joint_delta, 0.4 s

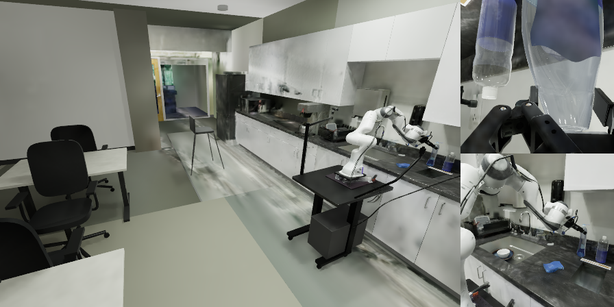R joints 17 36 -44 -101 -69 171 102, 748 -287 185, 54 -64 -54, 75 66 -2, 61. Camera -1986 -1243 895, 42 84 -35, 90 -45 0

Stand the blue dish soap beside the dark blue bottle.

R502516486511483525527460
